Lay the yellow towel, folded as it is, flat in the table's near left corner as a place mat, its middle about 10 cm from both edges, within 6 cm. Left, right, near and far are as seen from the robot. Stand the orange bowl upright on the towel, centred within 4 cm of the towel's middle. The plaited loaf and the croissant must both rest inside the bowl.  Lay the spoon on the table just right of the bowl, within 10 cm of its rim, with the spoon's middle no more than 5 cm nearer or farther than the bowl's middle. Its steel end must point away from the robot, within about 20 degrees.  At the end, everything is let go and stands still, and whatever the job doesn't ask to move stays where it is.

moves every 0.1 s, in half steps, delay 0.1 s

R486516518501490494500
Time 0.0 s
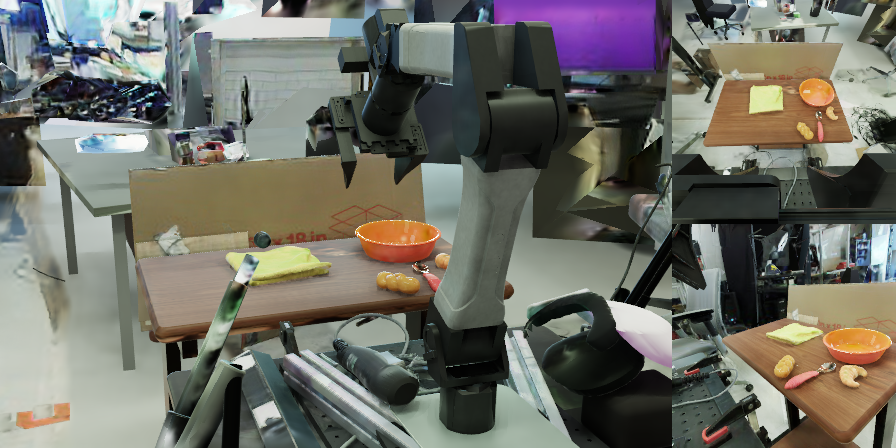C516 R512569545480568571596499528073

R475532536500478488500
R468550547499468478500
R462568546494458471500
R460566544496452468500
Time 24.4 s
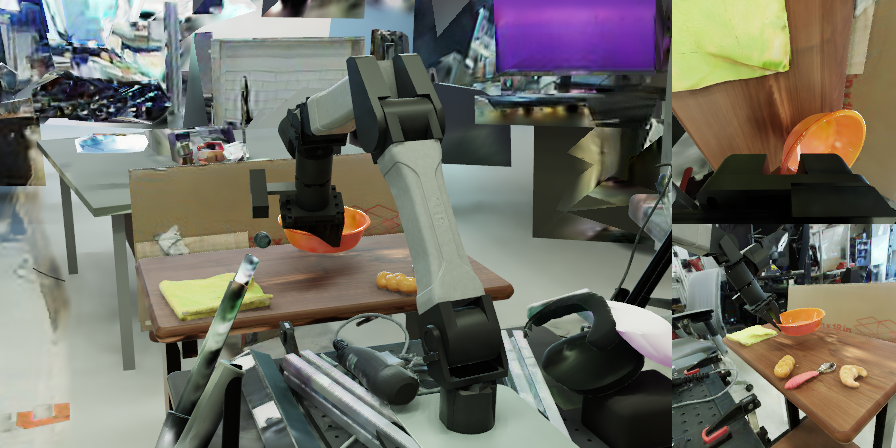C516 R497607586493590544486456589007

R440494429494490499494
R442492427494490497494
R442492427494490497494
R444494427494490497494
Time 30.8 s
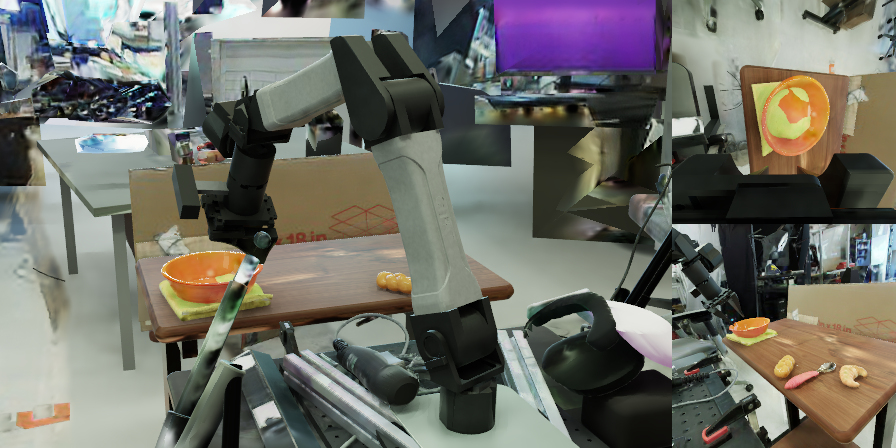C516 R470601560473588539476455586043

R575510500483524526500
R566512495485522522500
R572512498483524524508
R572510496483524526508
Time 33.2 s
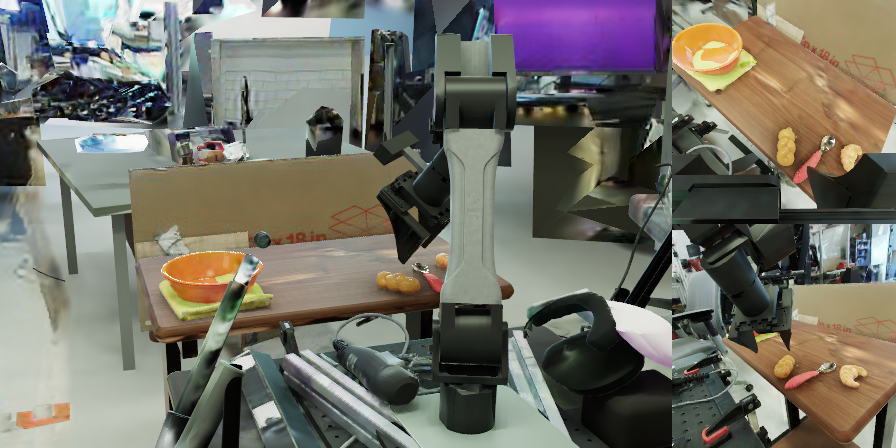C516 R530606573450578539554492584073

R514520502491506509500
R516520502493506509500
R514518500493506507500
R508516499493506507500
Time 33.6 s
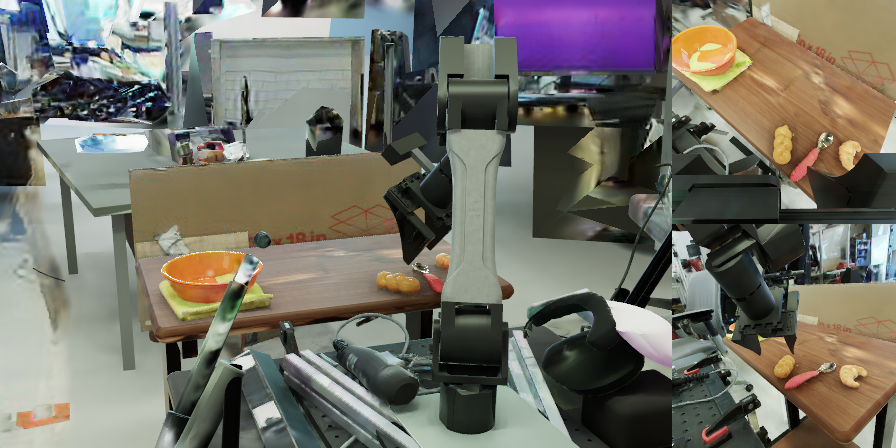C516 R532607574449577539556495583073

R504516497495504505500
R501516496495502505500
R501516496495502505500
R501516496495502505500
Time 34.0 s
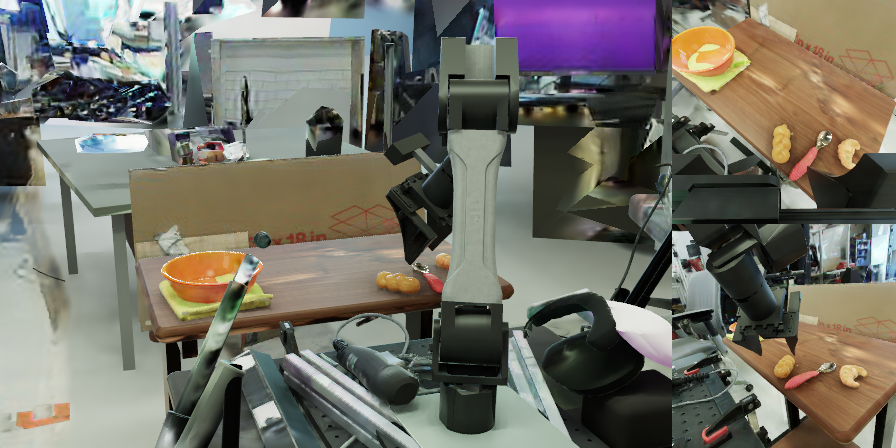C516 R533607574449577539556496583073

R504514497494502503500
R502510498
hold
hold
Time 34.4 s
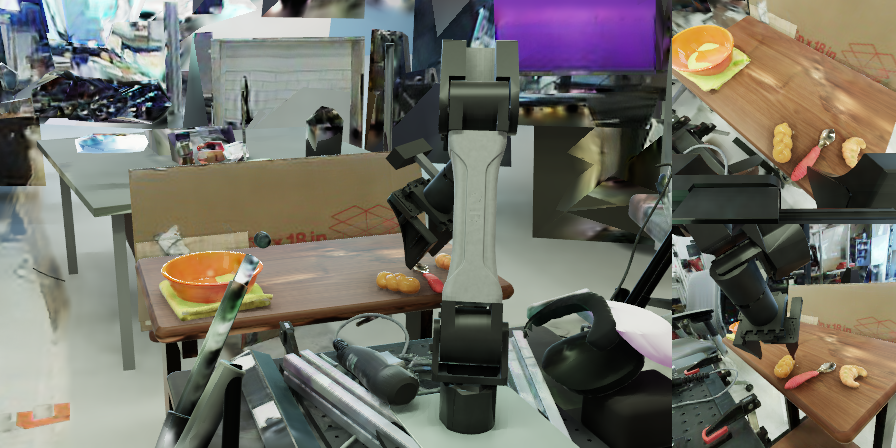C516 R533609574448577537557499582073

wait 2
R483514510502502500500
R464532519
R455552522498504500500
R446572507490502501500
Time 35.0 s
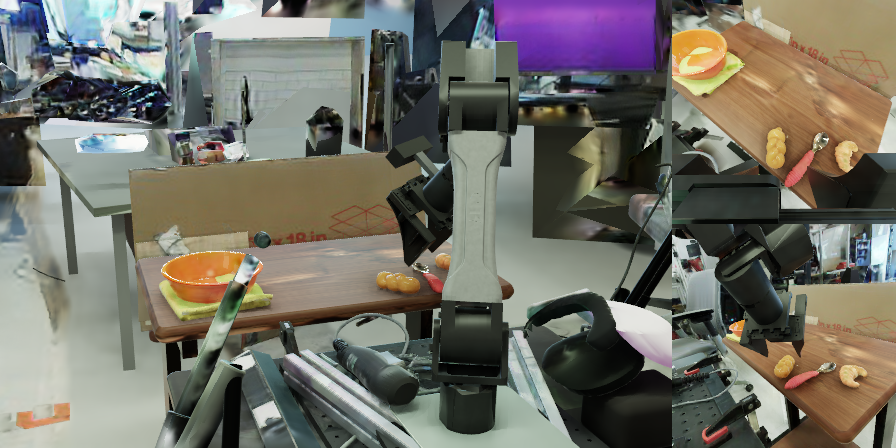C516 R532609578448575542558495581073

R455576498488502500500
R469568494490504497500
R478558489490504497500
R482550486491502495500
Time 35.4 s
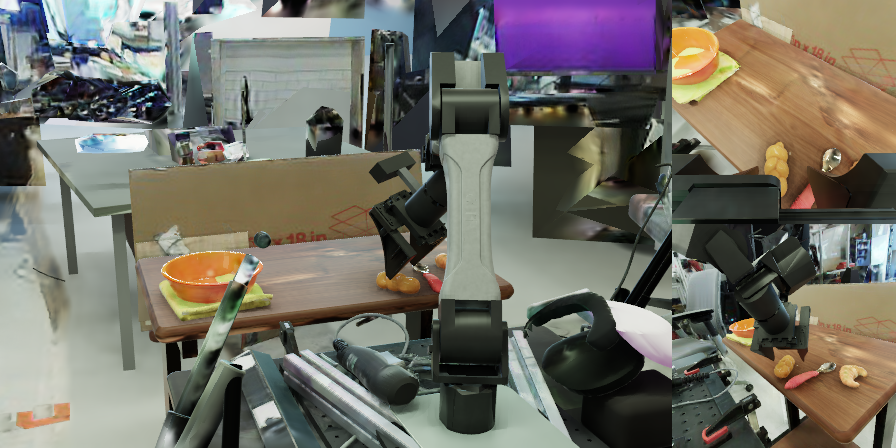C516 R526617582447574542559497581073

R485542482491500495500
R489536479491500495500
R493532481491500495495
R493530481493500495495
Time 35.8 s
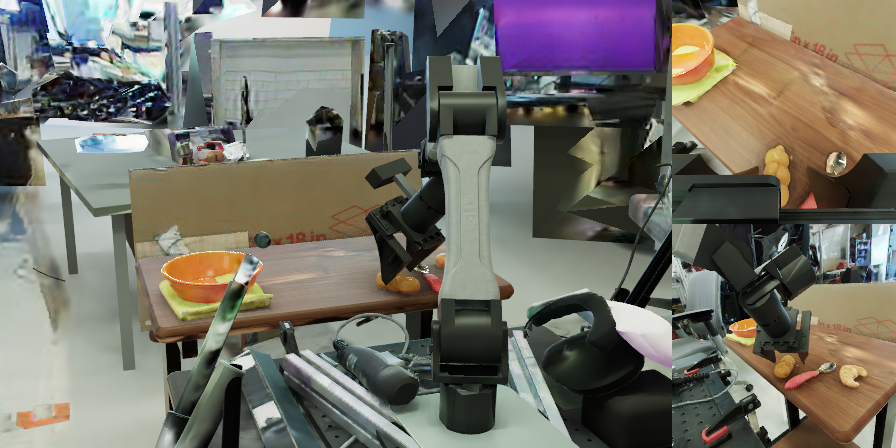C516 R524619583447574541560497580071

R493530481493500495495
R493528481494500497500
R494524483494500497500
R497516490
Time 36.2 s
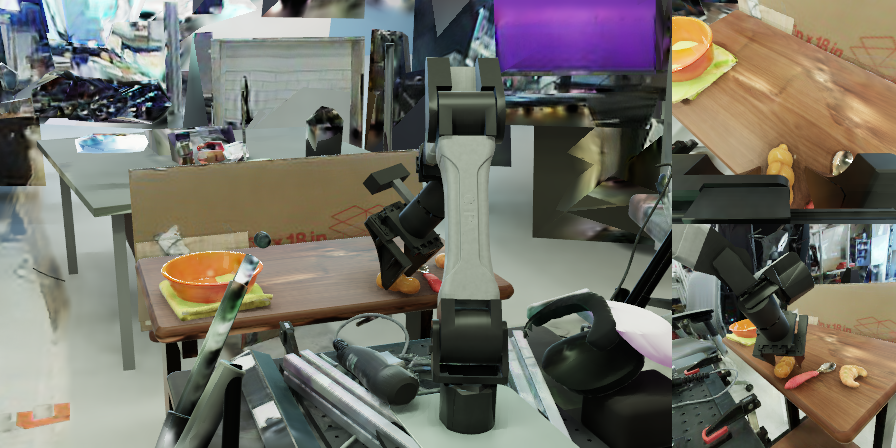C516 R524621581448576540560499580066

R499508496500500498460
R500504498500500500460
R500500500500500500460
R502500500500500498469
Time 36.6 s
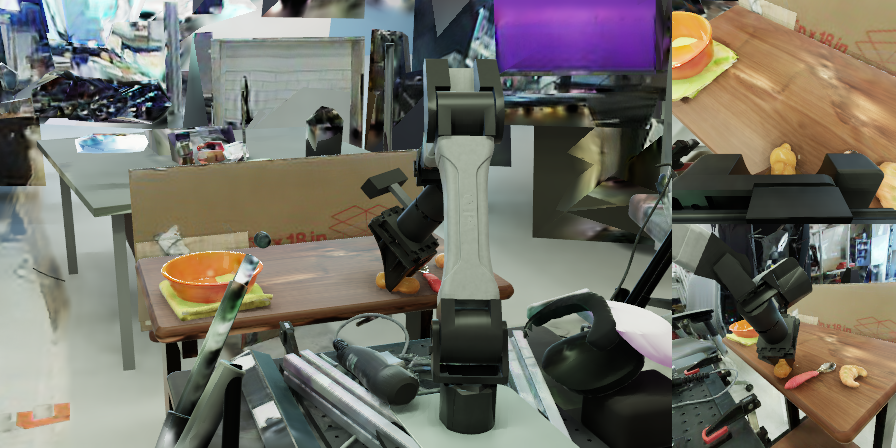C516 R523623580448576539560499580031

R502500500500500498470
R502500500500500498470
R502500500500500500470
R502488500
R502474500
R502454500
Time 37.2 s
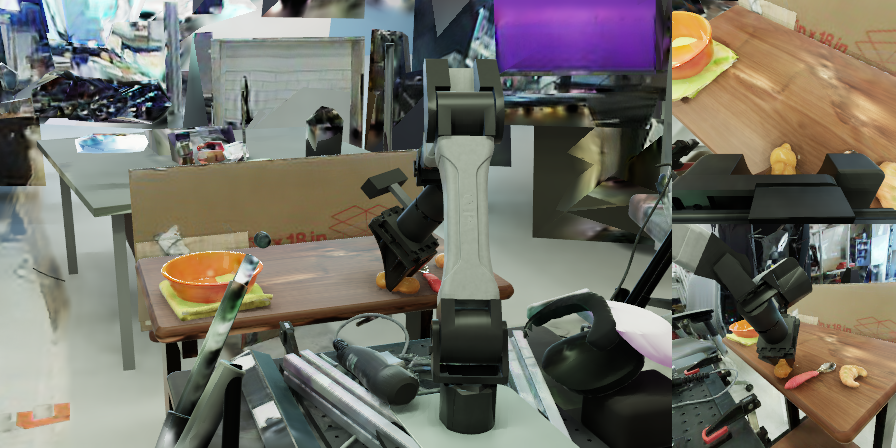C516 R523623580449576539560500580030

R503434504
R501424510508500499490
R501414522514498500490
R500414528518498502490
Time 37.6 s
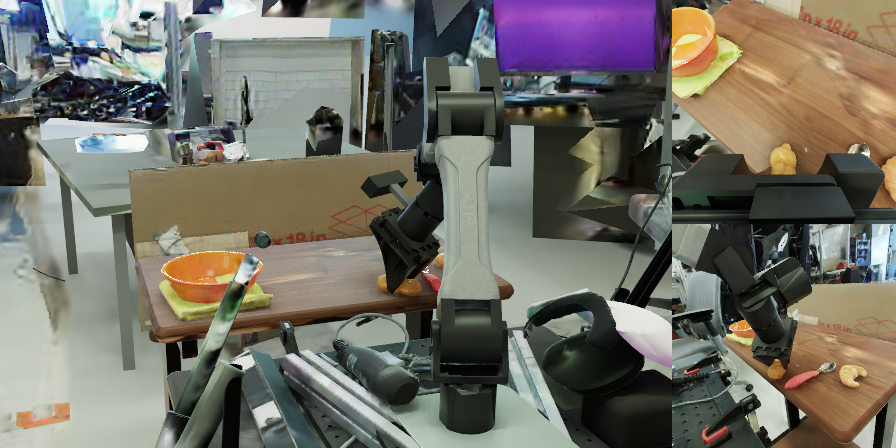C516 R524622576449580533560506580030

R499416534520498501490
R498424533520498501490
R498428531520498501490
R498430529520498501490
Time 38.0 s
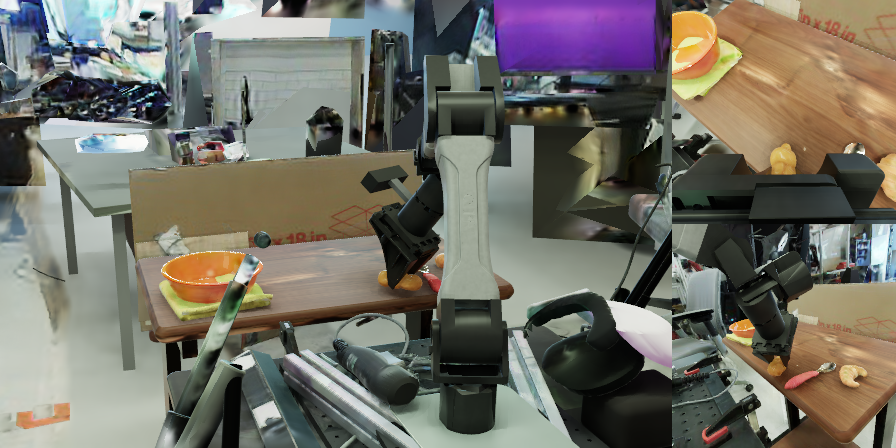C516 R524620577450580532560505580030

R498430529521498503490
R497438525518498502490
R496458517512498502490
R497484506
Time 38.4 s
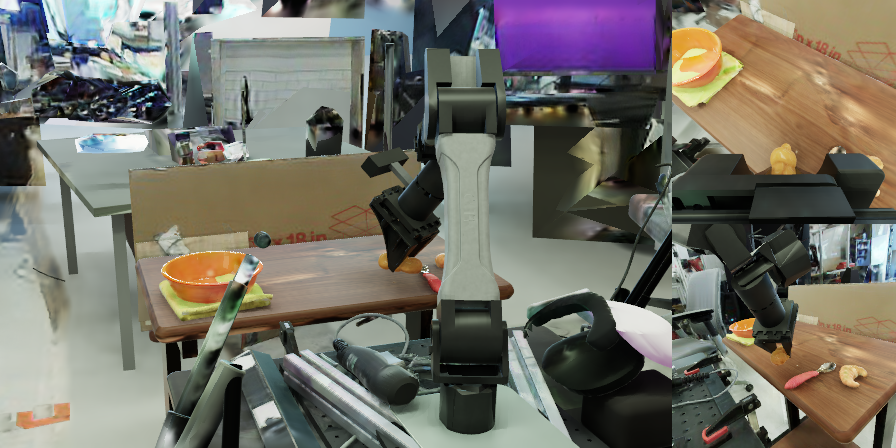C516 R524612580450578539560499580030

R496504499
R497510496
R497510496
R499510496
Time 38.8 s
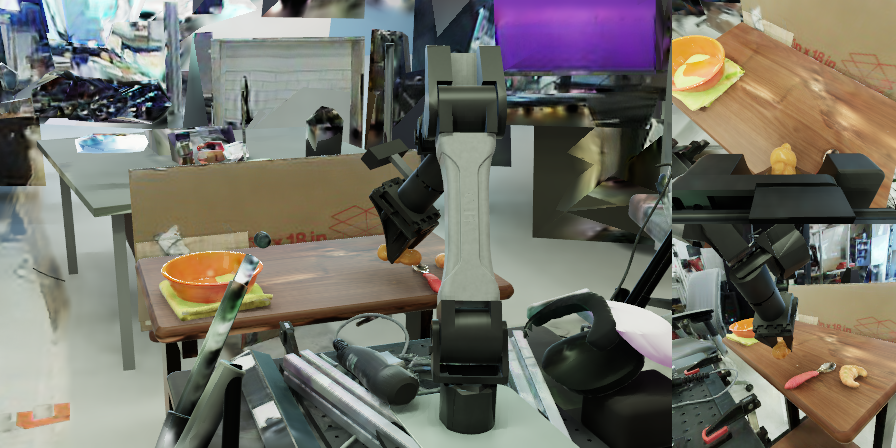C516 R524610581449576540560498580030

R499510496
R499510496
R501512496
R501510496
R499510496
R499510496
R473504492498502500490
R444498485498504502490
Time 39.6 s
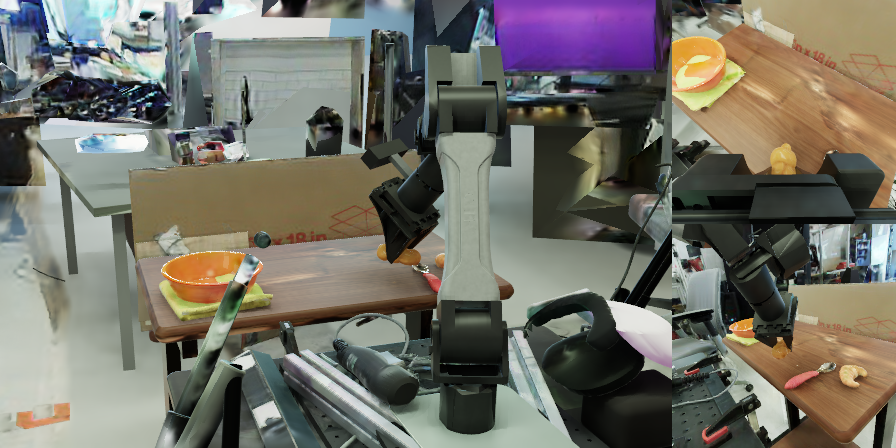C516 R523610581449576540559498580030

R443498483498506502490
R436488476496510503490
R437470480500516502490
R431458483504518501490
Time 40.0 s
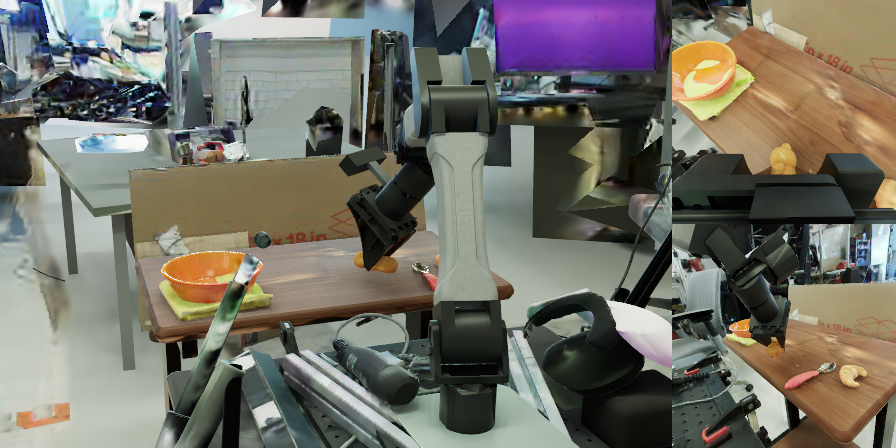C516 R513613579447576538558500581030

R446462485502516502490
R445468481500518502490
R443474481500520500490
R437472478500522500490
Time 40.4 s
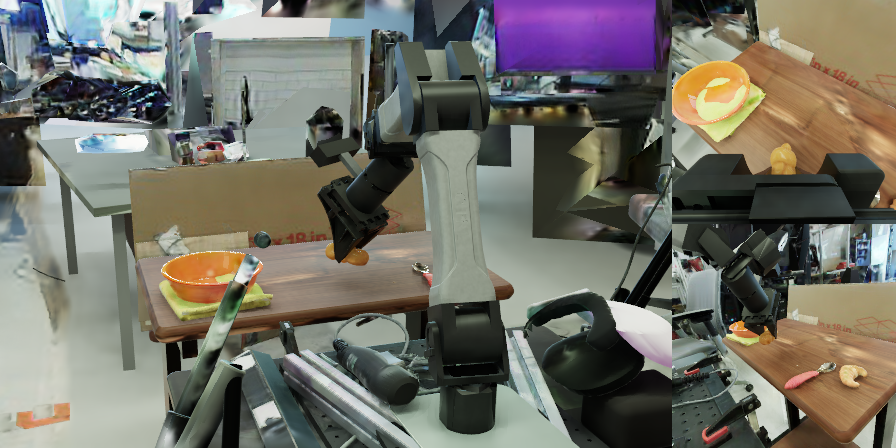C516 R501609577447574541561499579030

R447472483502518502490
R447468483502518502490
R445468483502520502490
R437466484504522501490
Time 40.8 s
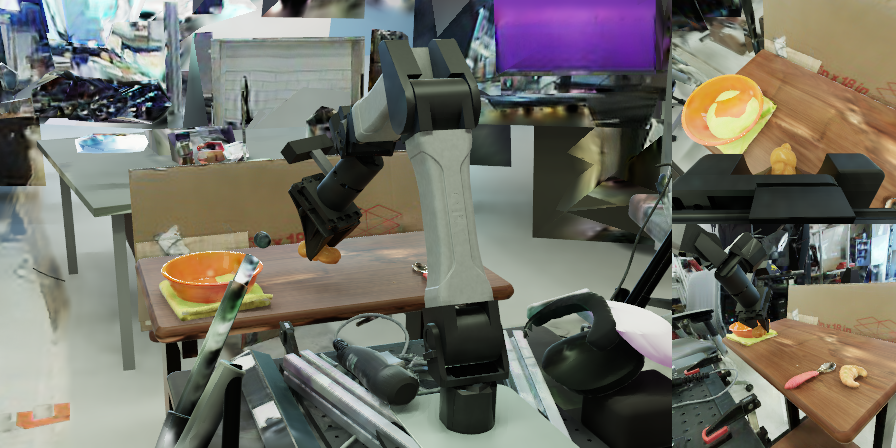C516 R490607575449574544564500577030

R448468487505518503490
R447466485505518503490
R444464487505520503490
R436458490506522503490
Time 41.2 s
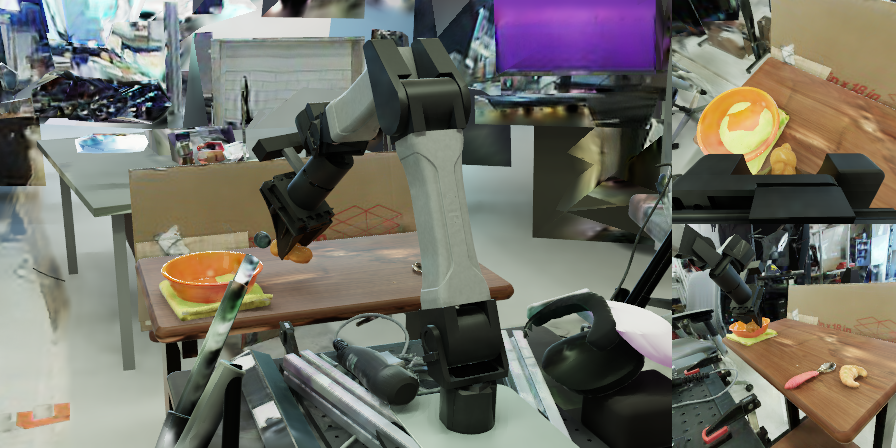C516 R479606572450574545567500574030

R447456495507518505490
R440450502509518507490
R434444507511520507490
R424444508511522507490
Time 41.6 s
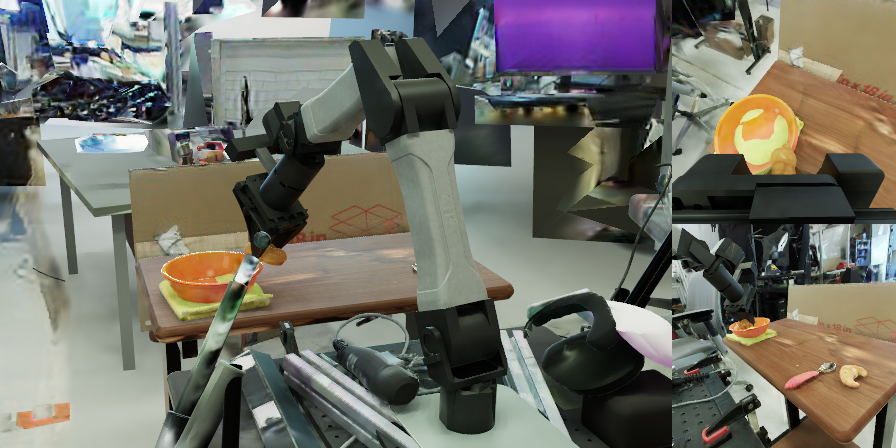C516 R469604568452574547570500571030

R440460506509518507490
R440482502505518505490
R437500500500520502490
R426500504503522504490
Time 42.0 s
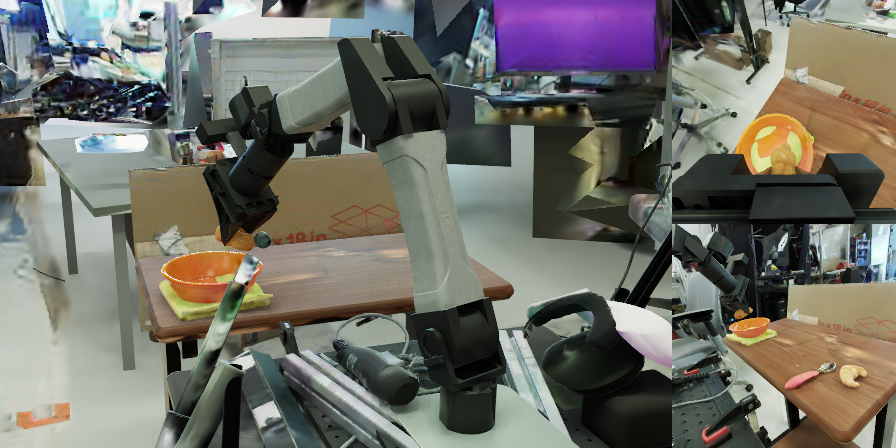C516 R457598567451570552573500568030

R441500500503518504490
R452524501503518504490
R455544510503520504490
R455564510502522502490
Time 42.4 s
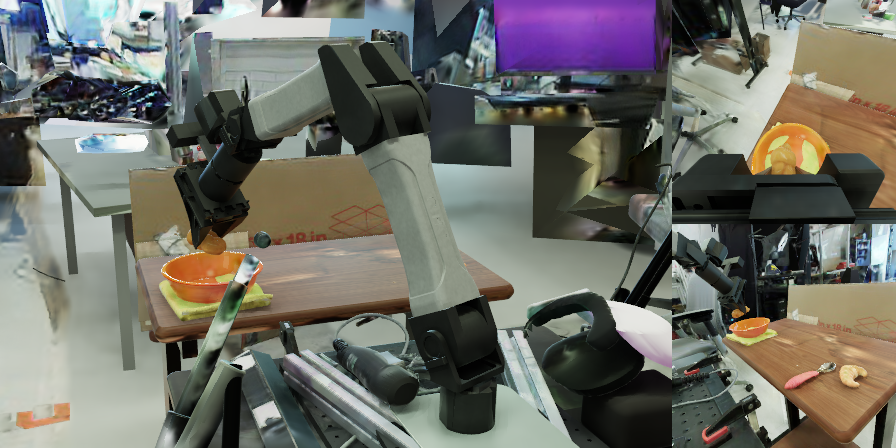C516 R446600565452568555576500565030

R471582508498520500490
R480584505500516500490
R499574504498512500490
R512574498495510495490
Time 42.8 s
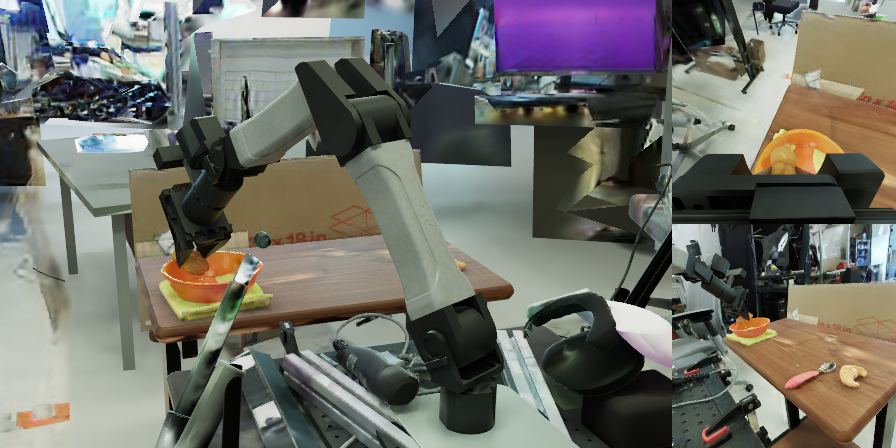C516 R440608567454565560579500561030

R515562494493508495490
R514546496495508495490
R512534496495508497490
R510530499497508496490
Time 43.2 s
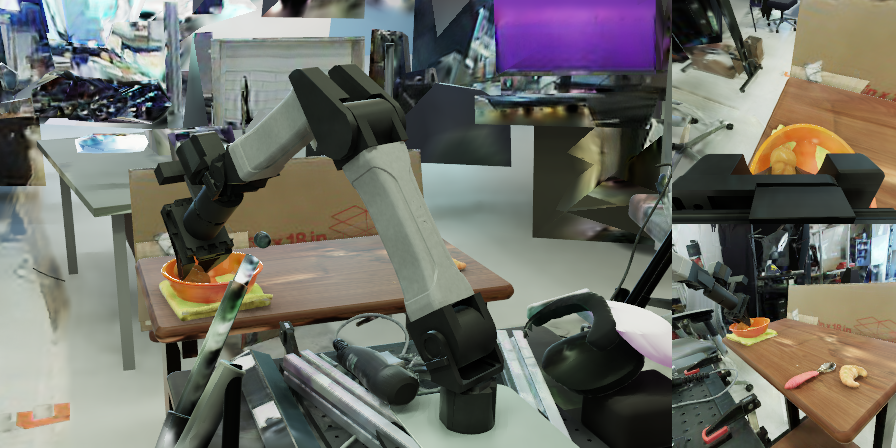C516 R440614567455566560580500560030

R510530497495508497519
R512532496495508497519
R510532497495506497518
R509528495495506497500
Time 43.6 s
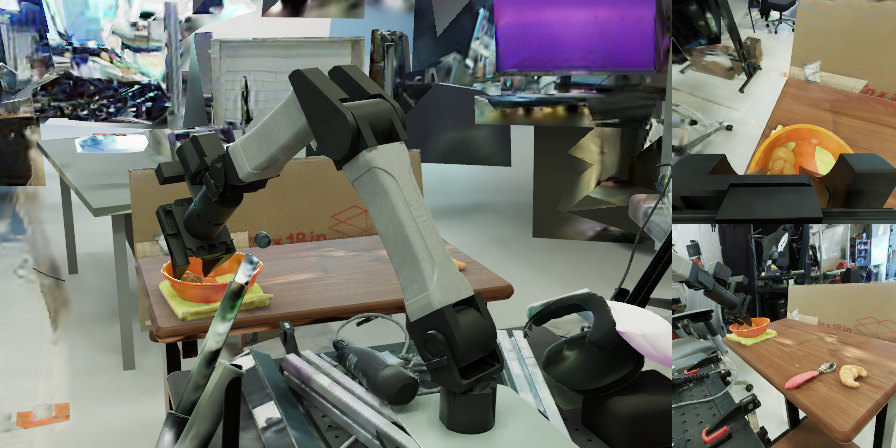C516 R441614567455566560581500559049

R508520497
R504508497
R502506498
R500506498
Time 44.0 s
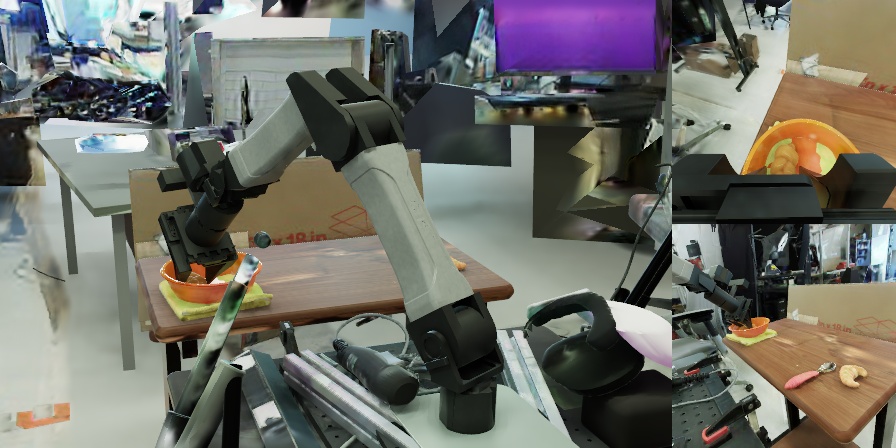C516 R442617567458567561582500557048

R498486500502498500500
R496468501505498503500
R494438503509498507500
R493410505514498512500
R493390505516498514500
R491372505519498518500
R491382507518498516500
R493404505514498512500
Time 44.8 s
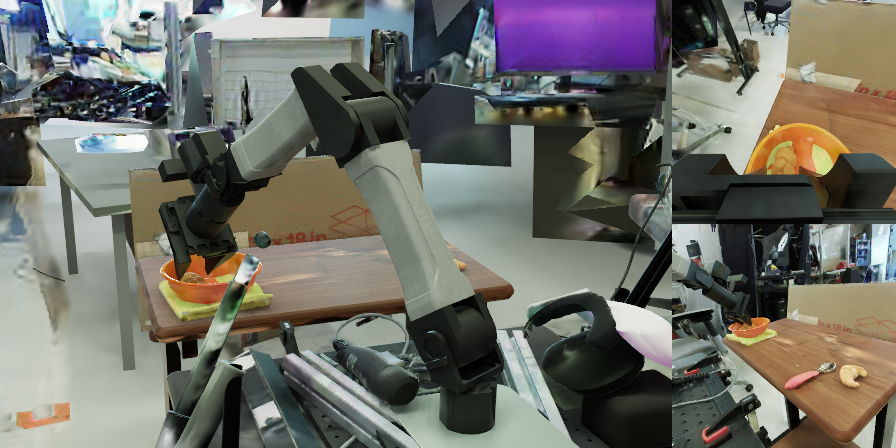C516 R441611567456564563582501557048

R494428503511498509500
R494438503509498507500
R496438503509498507500
R496438503509498509500
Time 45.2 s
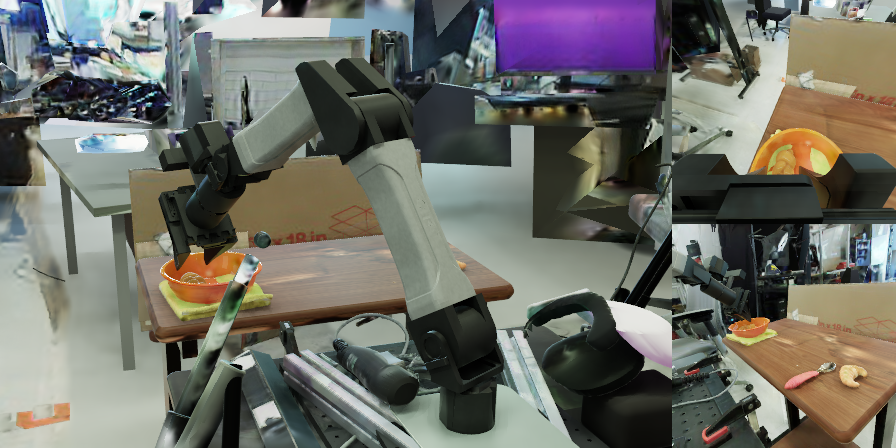C516 R441608567455563563582501557048

R495440505509498509500
R494452503509498507500
R496476503505498503500
R496496503
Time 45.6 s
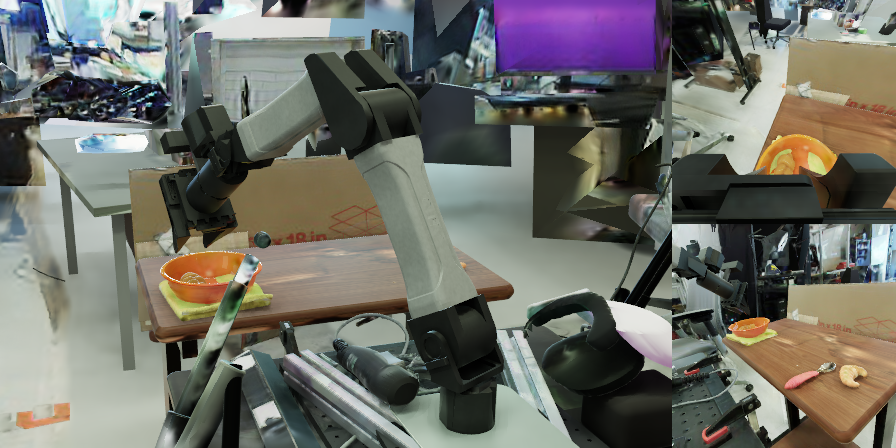C516 R441601568453559566582502557048

R496504501
R496504501
R496504501
R496504501
R496504501
R498504502
R498504502
R498502502
R498504502
R525496509
R555488517498500498500
R552488511
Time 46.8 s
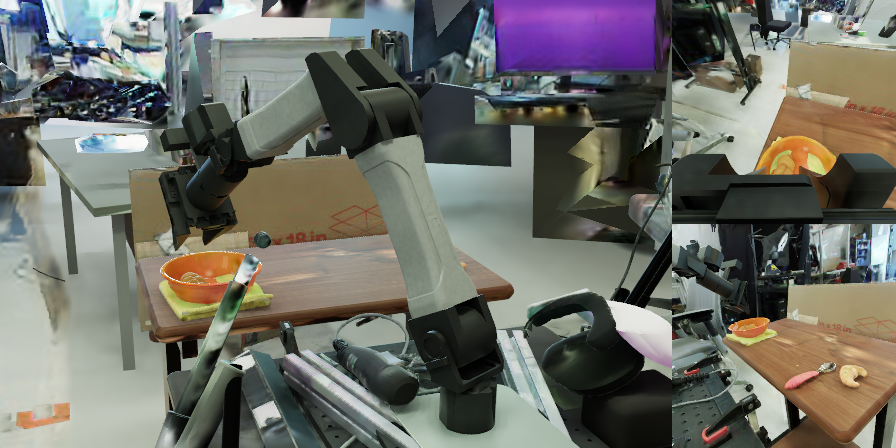C516 R441600568452558566581502558048

R577490516497502496500
R590494512495502497500
R600500511493502495500
R577500506495500495500
